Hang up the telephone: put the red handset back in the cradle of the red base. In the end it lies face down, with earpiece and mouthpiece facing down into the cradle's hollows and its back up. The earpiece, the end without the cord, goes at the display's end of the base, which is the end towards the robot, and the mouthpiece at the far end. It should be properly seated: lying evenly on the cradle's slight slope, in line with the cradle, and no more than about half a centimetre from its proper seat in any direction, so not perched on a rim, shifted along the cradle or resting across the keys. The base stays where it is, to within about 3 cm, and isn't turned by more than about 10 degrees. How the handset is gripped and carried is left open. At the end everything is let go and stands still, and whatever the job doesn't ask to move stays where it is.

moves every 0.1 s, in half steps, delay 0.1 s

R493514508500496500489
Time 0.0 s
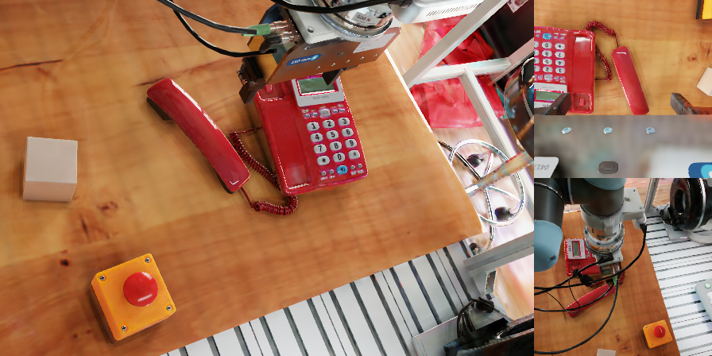C556 R560637345504600500590497544111

R488528515500492500489
R473566532499482503483
R462598544499474503489
R453638553500464504482
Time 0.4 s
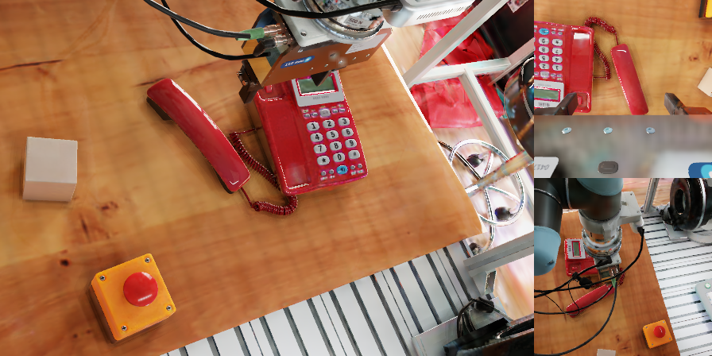C556 R558641346503600500588497547094

R450670557500458504488
R454682551500456504493
R462688544500456504500
R472658532500464504500
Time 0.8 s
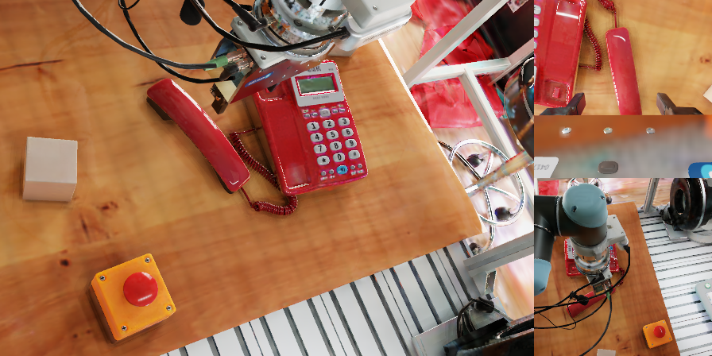C556 R553660352502600500580498560080

R481630523499470503500
R488586515499480503500
R491554509499488503500
R496530505500494500500
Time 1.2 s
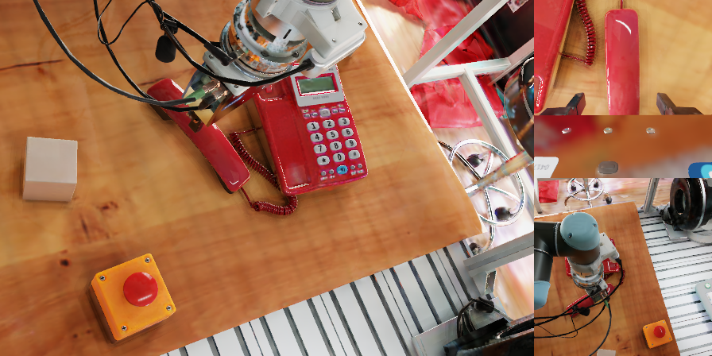C556 R550676356500600500571500570080

R496514502
R498508501
R500504500
hold
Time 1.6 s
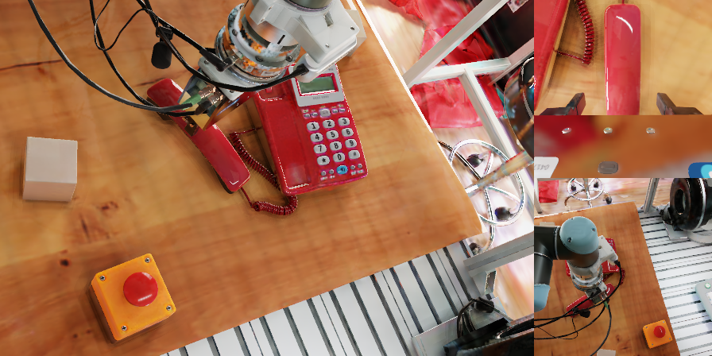C556 R550679356500600500570500572080

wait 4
R500512500
R500524500
R500542500
R501556502
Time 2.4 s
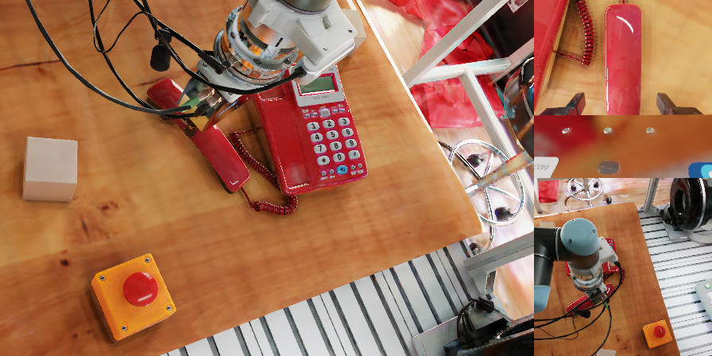C556 R550681356500600500570499572080

R501556502
R501552502
R501540502500502500488
R501530502500500500488
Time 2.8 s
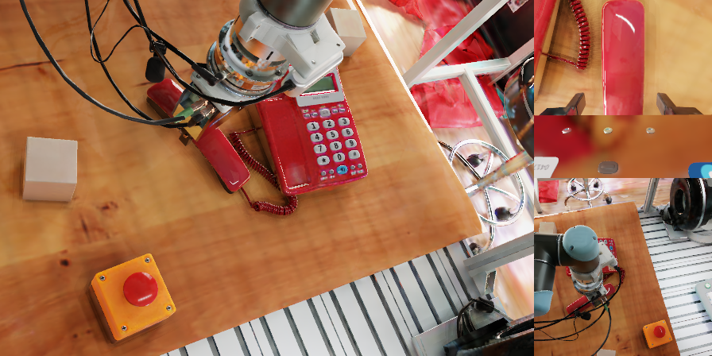C556 R550686356500600500570499572078

R500518500500500500492
R500510500
R500506500
hold
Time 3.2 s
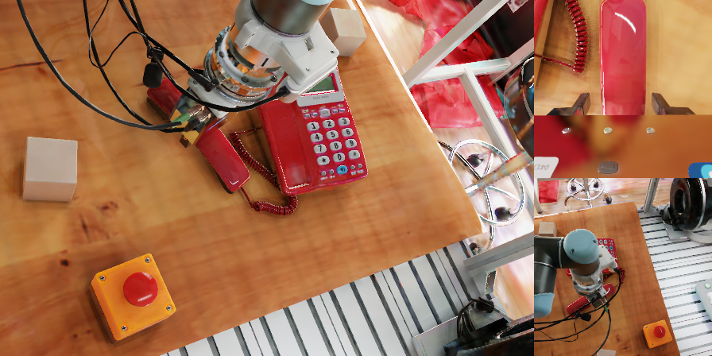C556 R550689356500600500570499572069

hold
hold
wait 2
R500500500498500501460
R500500500498500501460
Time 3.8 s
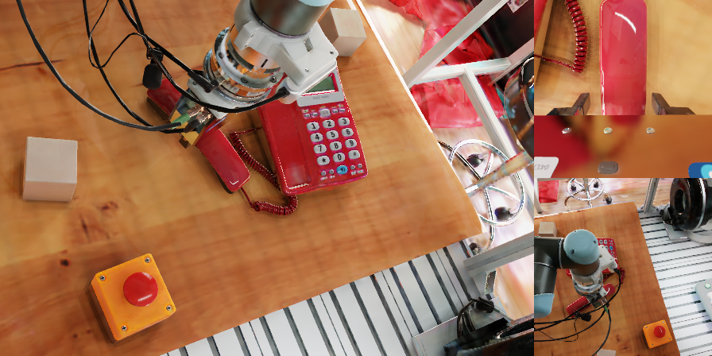C556 R550690356500600500570499572063

R500498500500500500460
R500498500500500500460
R500498500500502500460
R500498500500502500460
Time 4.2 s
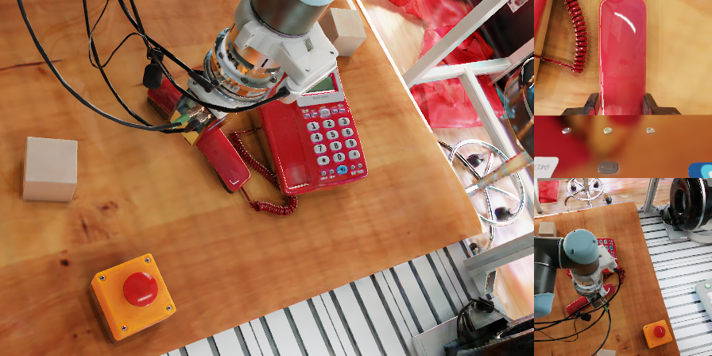C556 R550690356500600500570500572048

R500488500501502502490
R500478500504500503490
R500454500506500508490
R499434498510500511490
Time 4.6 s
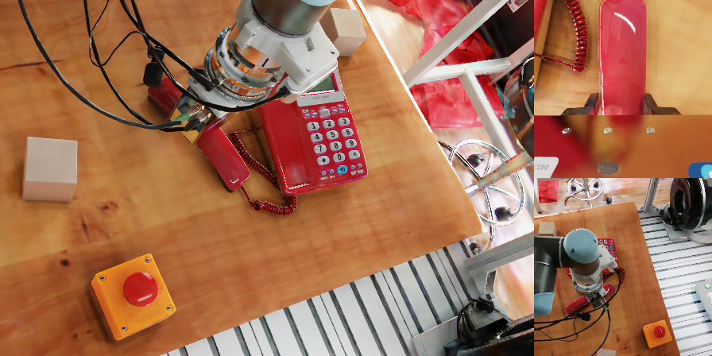C556 R550689356500600501570500571048

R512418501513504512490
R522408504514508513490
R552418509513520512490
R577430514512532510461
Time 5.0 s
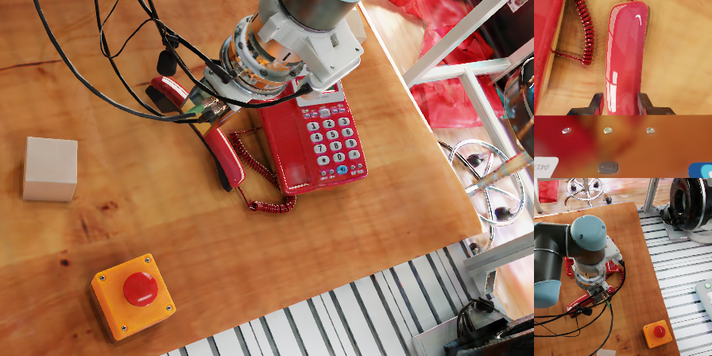C556 R551680357495600505571500570029

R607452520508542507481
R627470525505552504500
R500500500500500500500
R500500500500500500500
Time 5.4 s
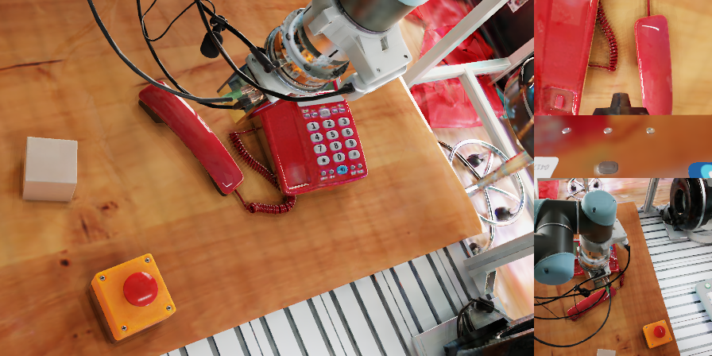C556 R562673359493599510581500558000

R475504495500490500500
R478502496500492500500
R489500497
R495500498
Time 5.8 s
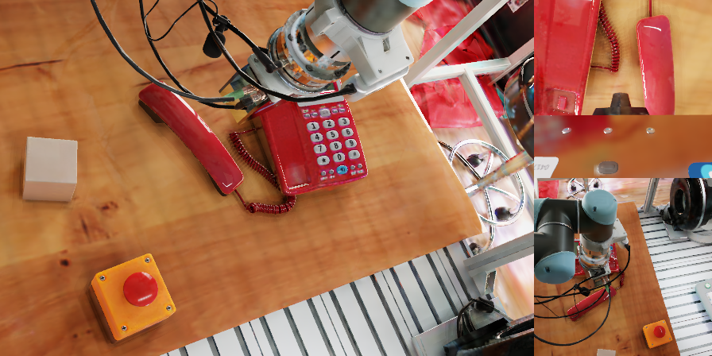C556 R561674359493599510580500560000

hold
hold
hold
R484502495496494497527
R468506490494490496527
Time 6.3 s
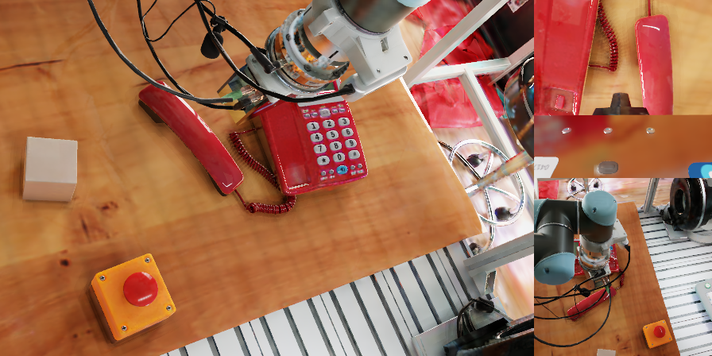C556 R560674358493599510580500560003

R441516481489480492540
R417526475485472488530
R417534475485470488540
R424538478485472488533
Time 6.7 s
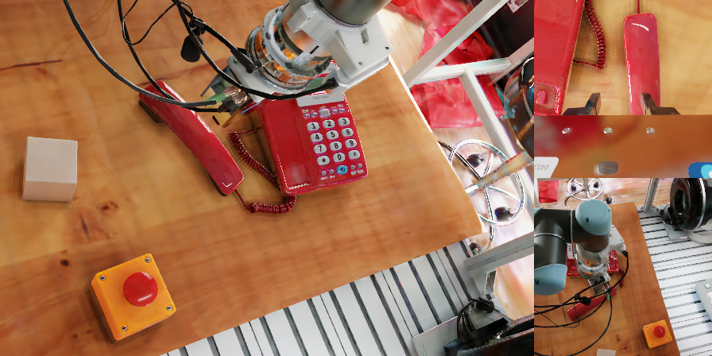C556 R554675356495600506575500566052

R447530484488478490521
R467520492493486495506
R482512496496492497500
R493506499
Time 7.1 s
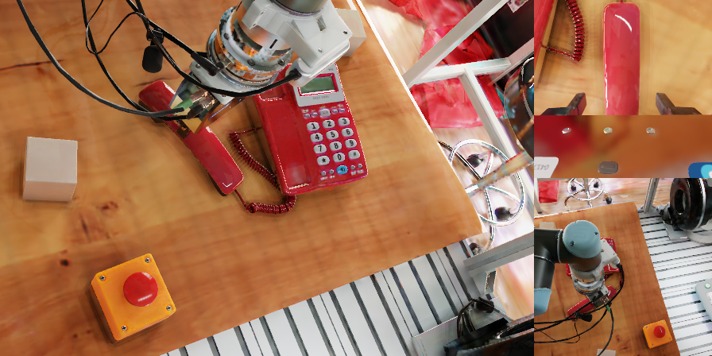C556 R547679354499600500568501573078

hold
hold
hold
hold
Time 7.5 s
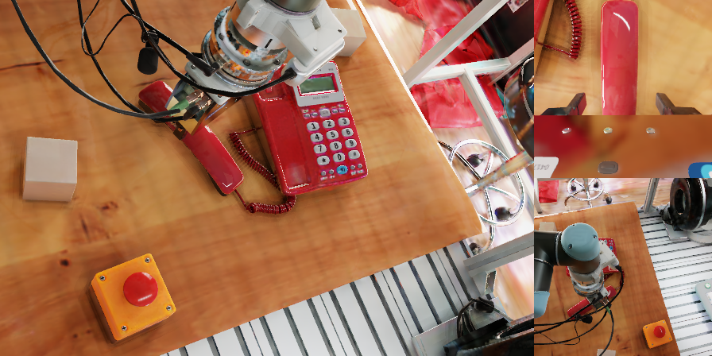C556 R546679354499600500567501574078

hold
R504512500
R507524501500502500500
R510542502499504498500
R513558503
R510558502
R507556501
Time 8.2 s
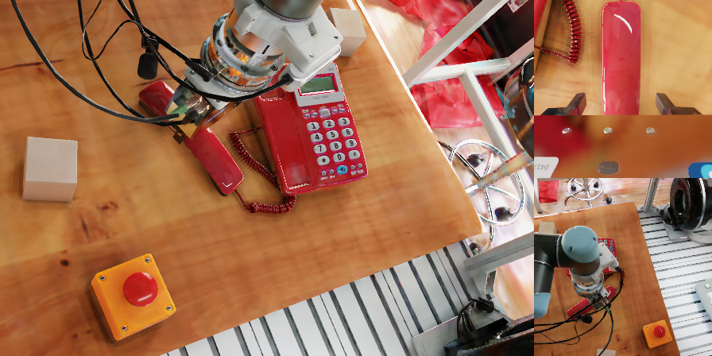C556 R547684354500600499568501573078

R503544501502502499490
R503532501503502501490
R501522502503502501493
R501514502
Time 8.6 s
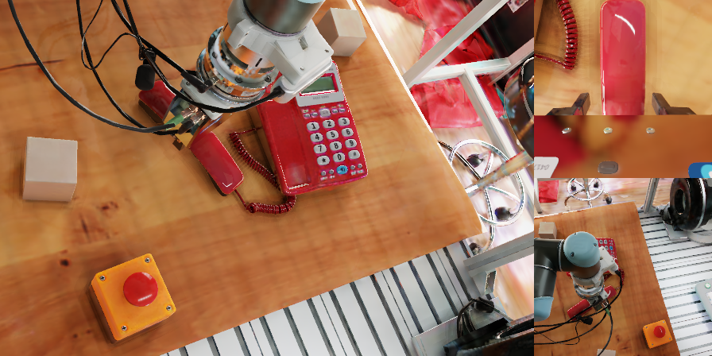C556 R547689354500600499569500572070

R501508502
R500506500
hold
hold
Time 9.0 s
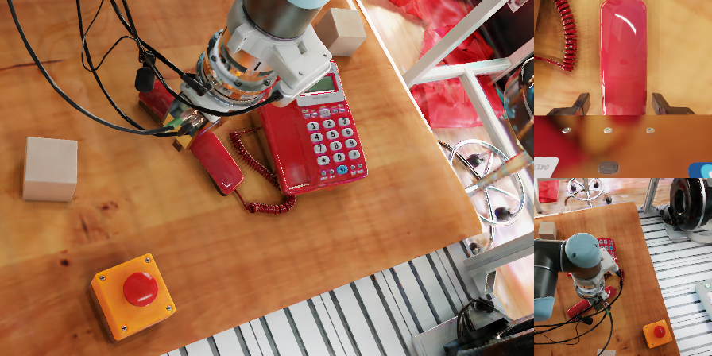C556 R548690354500600500569500572069

hold
hold
hold
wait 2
R500498500499500498460
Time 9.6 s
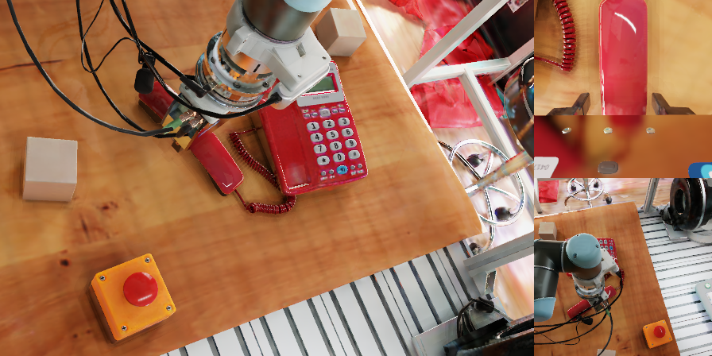C556 R548690354500600500569500572069

R500498500499500498460
R500498500499500498460
R500498500500500500460
R499498503500500500460
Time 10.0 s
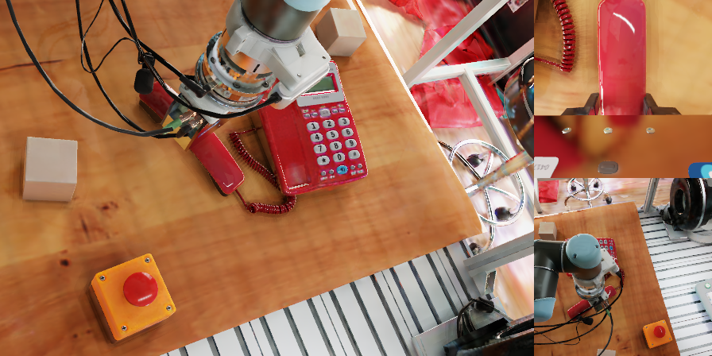C556 R548690354500600500569500572048

R499500503500500500460
hold
hold
hold
hold
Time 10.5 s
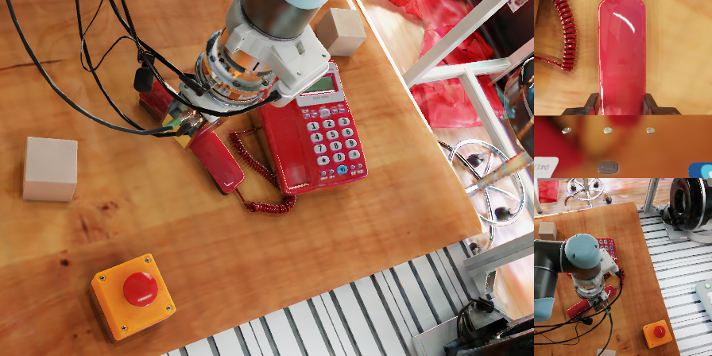C556 R547690354500600500569500572048

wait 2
R502490499501500502490
R502480499502500504490
R500456500506500508490
R499434498510500511490
R512418501511504512490
R524408503514508513490
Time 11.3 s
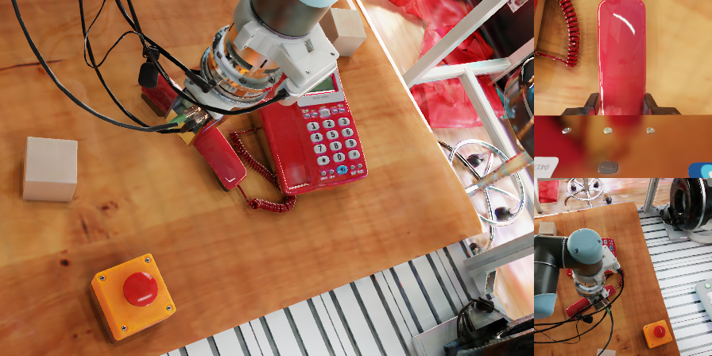C556 R547686355498600502569500572048

R556418512513522512490
R584430520512532510490
R617452526508544507490
R640470532505554504490
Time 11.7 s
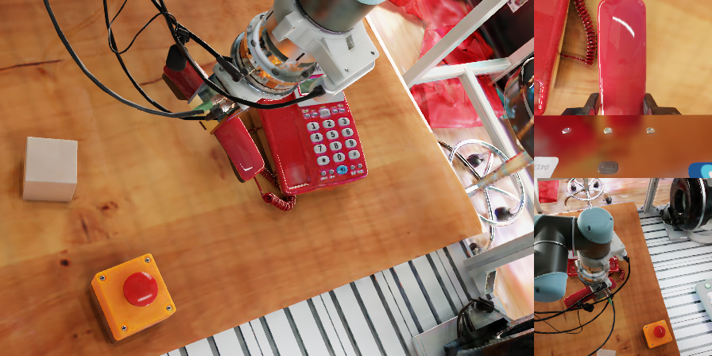C556 R553676356494599508575500567048

R647484533504556503490
R648492534501556502490
R625496528500546500490
R601500522500538500490
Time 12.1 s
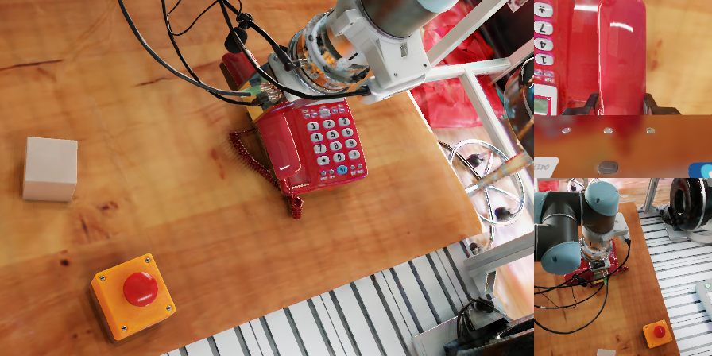C556 R570673360494599511587500548048

R568500515500526500490
R543500509500516500490
R522500504500508500490
R513500503
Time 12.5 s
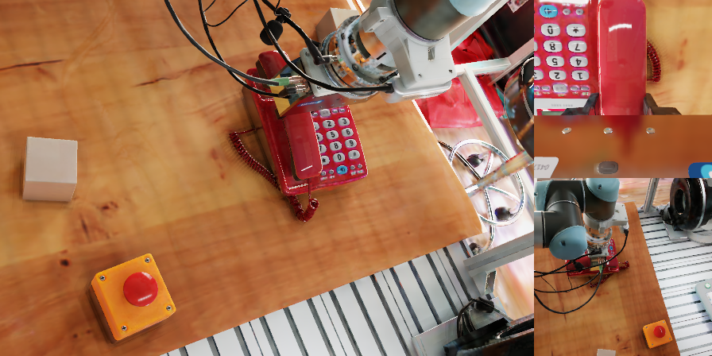C556 R579673362496599511593500537048

R507500501
R504502500
hold
hold
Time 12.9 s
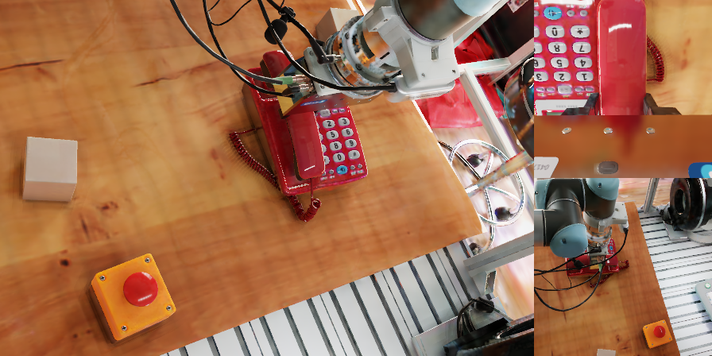C556 R580673362496599511593500536048

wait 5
R499506498
R497514499
R498526501
R496538502
R498542501
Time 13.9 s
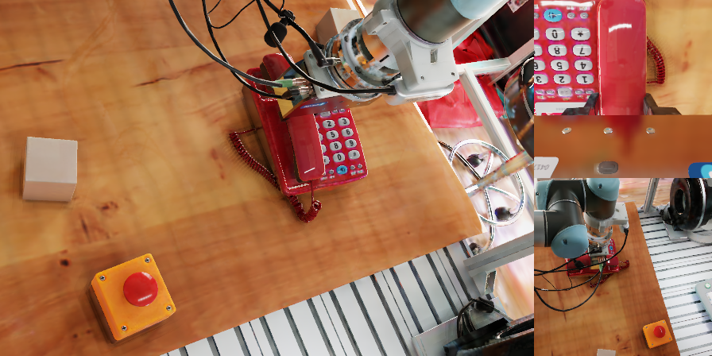C556 R580674362496599511593500536048

R498540501
R498534501
R499528503
R497518504
